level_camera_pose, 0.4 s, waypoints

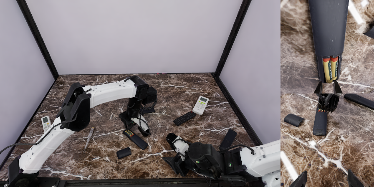R 115 607 297, -61 57 55, 66 0 75, 57. L -61 629 442, -22 97 -12, -66 -24 -72, 17. Camera 663, 0 68 74, 100 1 0
R529652324439557555566500575057 L485657360478597488434476428017

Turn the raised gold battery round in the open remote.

R529652324439558555567500574058 L485661360477596486435474428017
